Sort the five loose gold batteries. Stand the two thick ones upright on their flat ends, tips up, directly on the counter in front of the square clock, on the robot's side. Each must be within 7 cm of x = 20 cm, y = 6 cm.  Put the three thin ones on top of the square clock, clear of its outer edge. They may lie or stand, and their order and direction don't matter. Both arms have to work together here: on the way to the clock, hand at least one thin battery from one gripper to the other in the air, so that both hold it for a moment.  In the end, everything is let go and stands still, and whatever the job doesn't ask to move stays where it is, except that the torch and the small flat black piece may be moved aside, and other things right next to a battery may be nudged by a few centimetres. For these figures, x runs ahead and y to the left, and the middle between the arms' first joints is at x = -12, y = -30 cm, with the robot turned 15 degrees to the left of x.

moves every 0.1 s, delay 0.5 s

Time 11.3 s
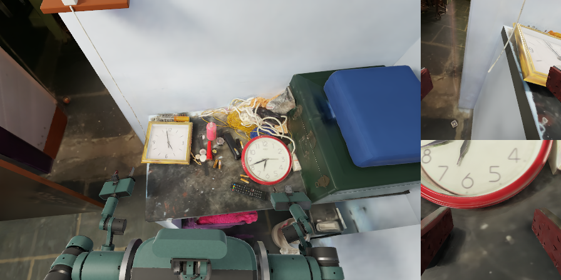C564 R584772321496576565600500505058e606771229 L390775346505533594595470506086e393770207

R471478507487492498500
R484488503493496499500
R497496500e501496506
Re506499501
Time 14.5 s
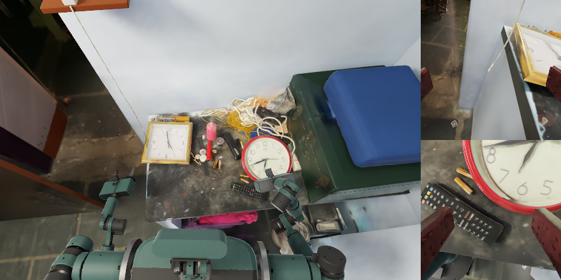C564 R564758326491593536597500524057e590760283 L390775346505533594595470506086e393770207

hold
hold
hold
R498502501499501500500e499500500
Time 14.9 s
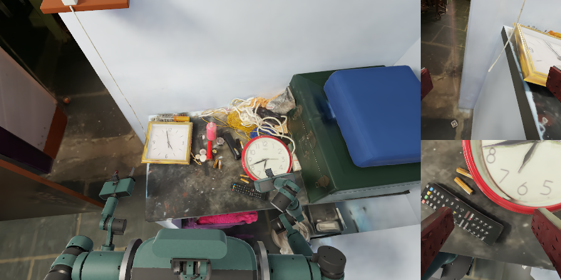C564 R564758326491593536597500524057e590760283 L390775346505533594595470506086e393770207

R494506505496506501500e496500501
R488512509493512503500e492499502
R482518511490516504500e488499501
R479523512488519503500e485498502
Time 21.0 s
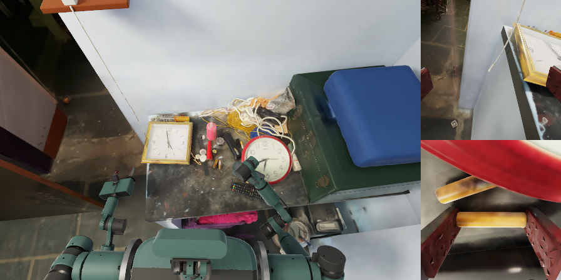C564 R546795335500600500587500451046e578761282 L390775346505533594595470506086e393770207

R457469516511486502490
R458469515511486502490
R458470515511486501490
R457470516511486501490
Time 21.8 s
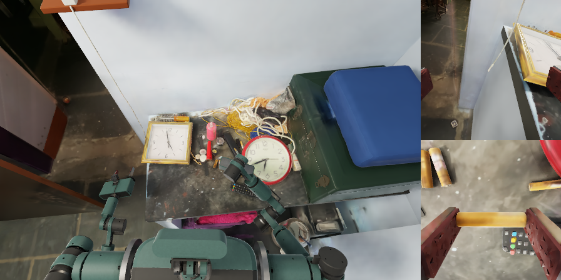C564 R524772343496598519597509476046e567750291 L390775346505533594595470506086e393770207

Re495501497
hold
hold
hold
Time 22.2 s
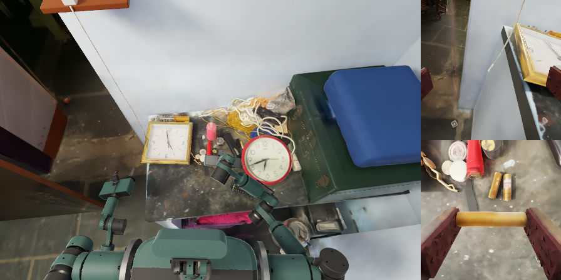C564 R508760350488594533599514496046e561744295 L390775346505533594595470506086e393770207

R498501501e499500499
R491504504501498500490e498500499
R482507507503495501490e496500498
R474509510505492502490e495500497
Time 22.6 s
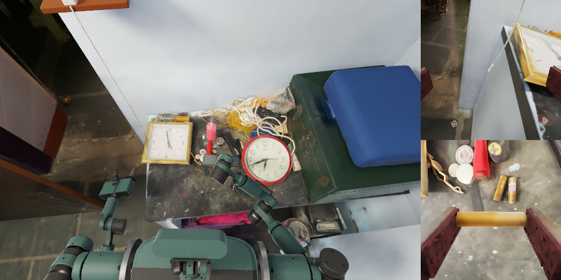C564 R508760350488594532599514496046e560743295 L390775346505533594595470506086e393770207

R468512513506491502490e493500497
R463514516506490502490e491499496
R459515517508488502490e490499496
R457516516509487503490e491500495
R457516516510486503490e490500494
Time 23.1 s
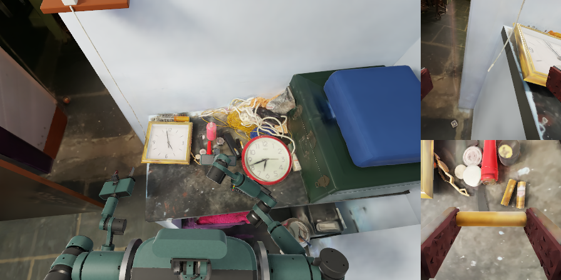C564 R501763353485592535599515503046e558743294 L390775346505533594595470506086e393770207

R457516515511486502490e490499494
R459515514512487501490e489498494
R461513513512486501490e490498494
R464512510512486501490e491499494
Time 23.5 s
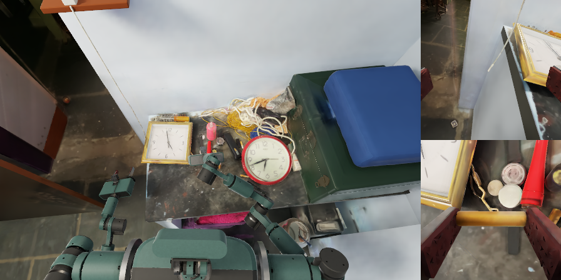C564 R484770361475587542596517523046e554742292 L390775346505533594595470506086e393770207

R468511508511488501490e492499494
R472509507510489501490e492499495
R477506505510490501490e493499495
R482505503508492500490e495500496
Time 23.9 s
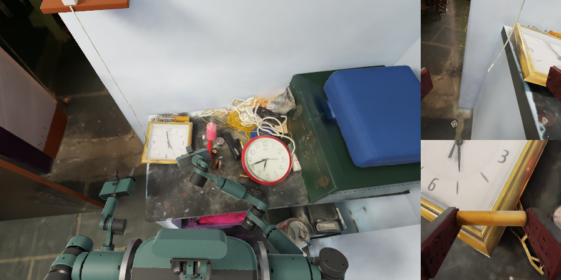C564 R466776368463578551588512546046e550742290 L390775346505533594595470506086e393770207

R487504502506495500490e496499497
R493501501503497500490e498500498
R498500500e499500499
hold
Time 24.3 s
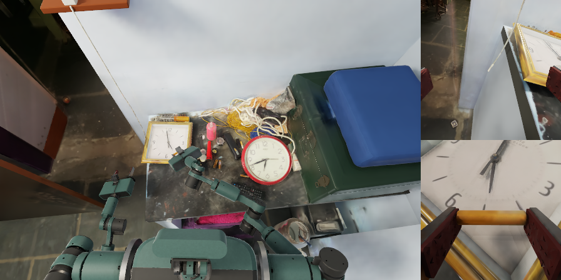C564 R453780371453568555578504562046e547741288 L390775346505533594595470506086e393770207

hold
hold
hold
R500500500500500500517
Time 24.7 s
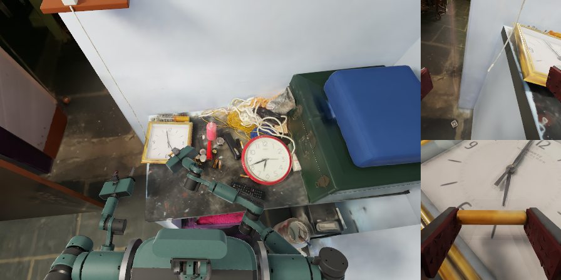C564 R450781371450566556575500566046e545741287 L390775346505533594595470506086e393770207

R500500500500500500517
R500500500500500500512
hold
hold
hold
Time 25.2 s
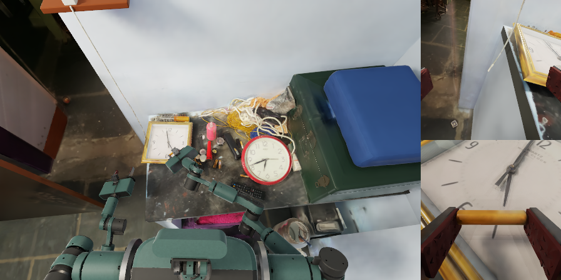C564 R450781371450566556575500566051e545741287 L390775346505533594595470506086e393770207

R504487495
R508473491
R509471491
R509474492
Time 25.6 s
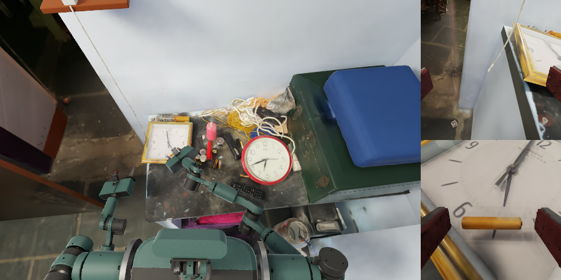C564 R450781371450566556575500566062e546741287 L390775346505533594595470506086e393770207

R505486495
R501497499
hold
hold
hold
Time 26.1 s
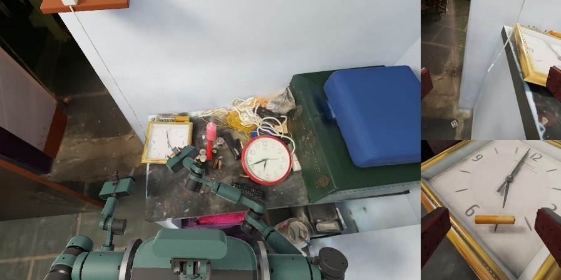C564 R453769367450566556575500567062e549743288 L390775346505533594595470506086e393770207

hold
R502500501500501500500e500501500
R506500504498504501500e500501500
R511501507496508502500e499500500
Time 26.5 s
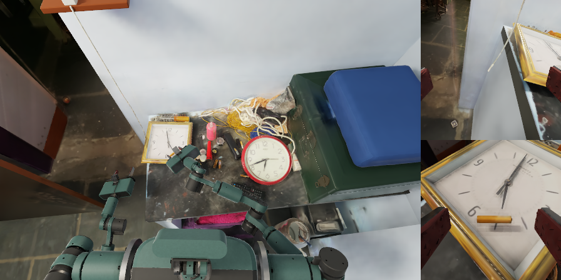C564 R453768367450565556575500567062e549743289 L390775346505533594595470506086e393770207

R518501511495512502500e499499500
R524502513493515502500e498499500
R528503513491518503500e497498500
R532503513490522504500e496498500
R537505513489525504500e496498500
R541506511488526504500e496498500
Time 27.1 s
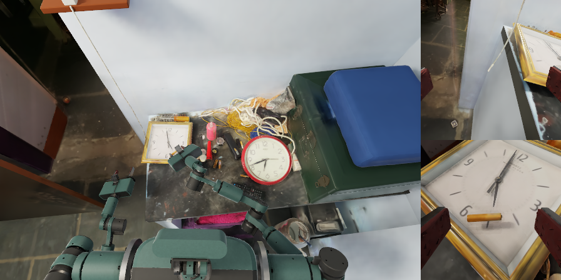C564 R458769370455567559582505557062e549743289 L390775346505533594595470506086e393770207

R545508508488529504500e496498499
R546509504488531504500e496499499
R547510499488532504500e496499499
R548510494489534504500e496499498
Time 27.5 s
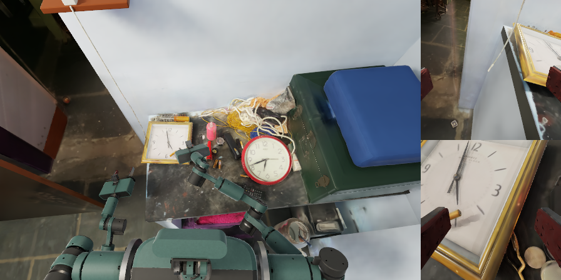C564 R473771376471574560595517525062e548742288 L390775346505533594595470506086e393770207

R548511490489534503500e496500498
R545512485490534502500e495499498
R542511480490534501500e495499498
R540510477491533500500e495499499
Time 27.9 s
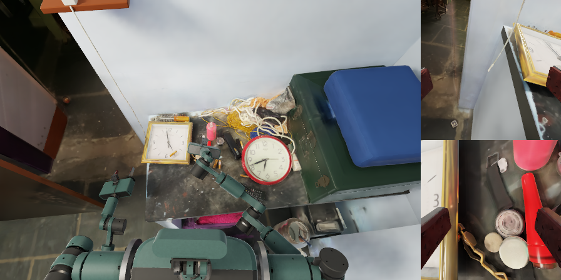C564 R494775377493584554594525475062e546742288 L390775346505533594595470506086e393770207

R537508475492533499500e495499498
R533507472492531498500e495499498
R528505471493528497500e496499498
R524503472494526496500e496499498
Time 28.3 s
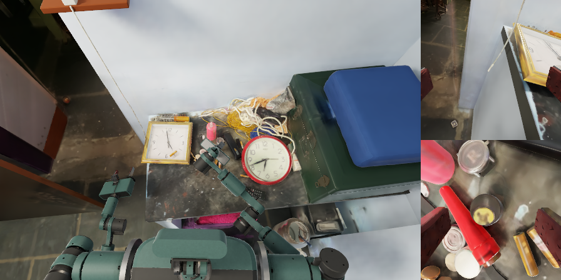C564 R514780370514592538565520427062e544741288 L390775346505533594595470506086e393770207

R520502474495524496500e496499498
R517501476496520496500e496500498
R514500479496517496500e497500498
R510500483497514496500e497499499
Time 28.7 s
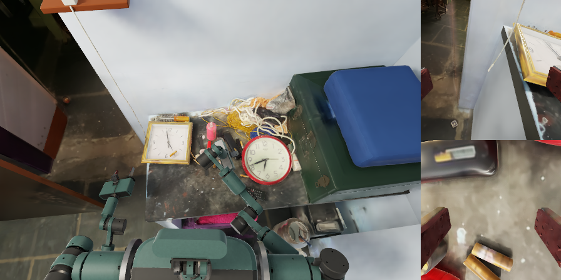C564 R529783358530594516523509403062e542741287 L390775346505533594595470506086e393770207

R506499488498509497500e498500499
R503499493499505498500e499500499
R501500498e500501499
hold
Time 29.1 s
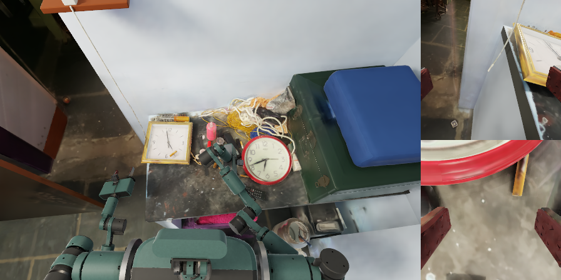C564 R537784347538593498490502401062e541740286 L390775346505533594595470506086e393770207

hold
hold
hold
R500500500500500500460
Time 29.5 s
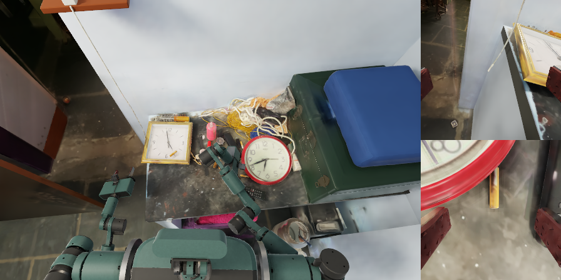C564 R539784343540591493481500402062e540740286 L390775346505533594595470506086e393770207

R500500500500500500460
R500500500500500500473
R500500500500500500491
hold
hold
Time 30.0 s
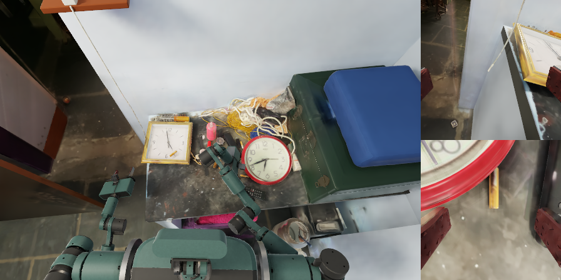C564 R539784343540591493481500402047e540740286 L390775346505533594595470506086e393770207

hold
hold
R503505499500500499500
R505511498499500497500
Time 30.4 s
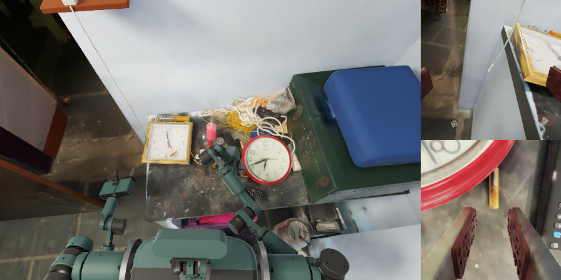C564 R539784343540591493481500402021e540740286 L390775346505533594595470506086e393770207

R506513498499500496500
R506512499500500496500
R505509499500500497500
R506509499
R507511499
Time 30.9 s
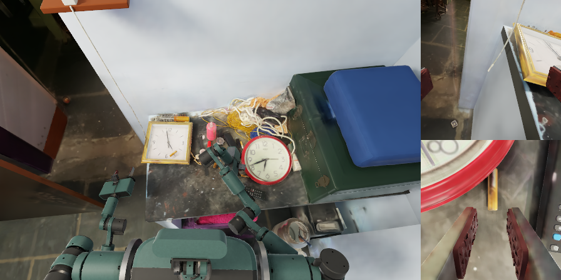C564 R540786343542590491481500402021e540741285 L390775346505533594595470506086e393770207

R506510498
R503506499
R501504500
R500502500500500500479
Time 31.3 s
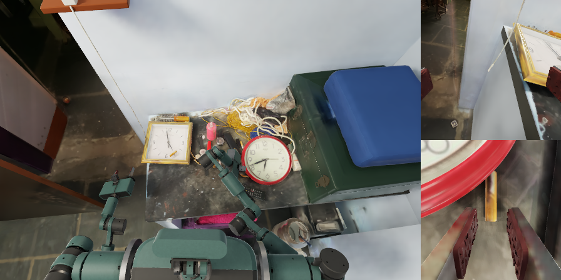C564 R542790342546588491481500402021e541742285 L390775346505533594595470506086e393770207

R500500500499500500479
R500500500499500500491
R500500500500500500491
R500500500500500500491
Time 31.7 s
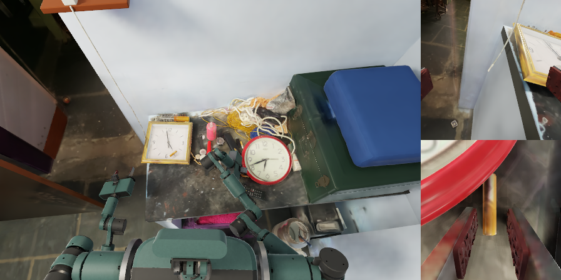C564 R544793342546588491481501402021e542744284 L390775346505533594595470506086e393770207

R489491497
R478481494
R481464497
R488451501
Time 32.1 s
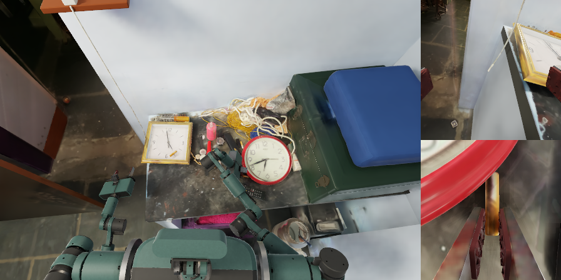C564 R544793342546588491481500402009e541743284 L390775346505533594595470506086e393770207

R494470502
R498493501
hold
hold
